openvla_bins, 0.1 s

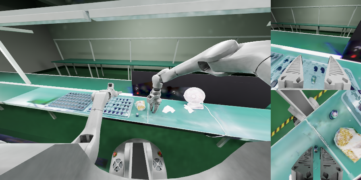R 173 204 755, 0 87 50, -64 -38 66, 32. L -219 26 877, -1 -4 100, 100 -2 1, 119. Base. Camera 570, 0 -87 -50

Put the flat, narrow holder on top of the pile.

128 128 128 128 128 128 62 128 128 128 128 128 128 253 128 128 128
